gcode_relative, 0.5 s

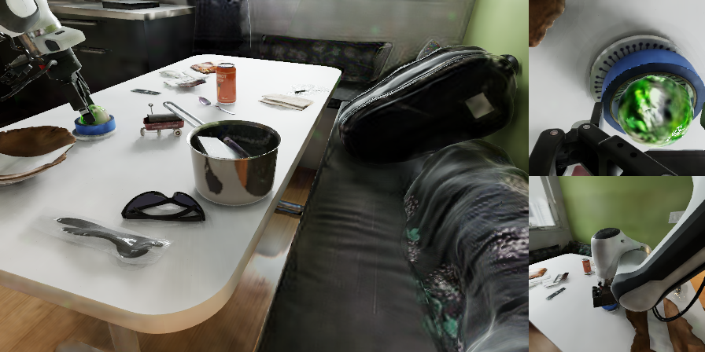R 595 345 42, 27 -14 -95, 46 89 0, 88. Camera 272 -507 356, 66 56 -50, 66 -75 4

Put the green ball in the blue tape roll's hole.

G91 G1 X-12.3 Y6.8 Z68.8 A0.0 B0.0 C0.0 S87.6
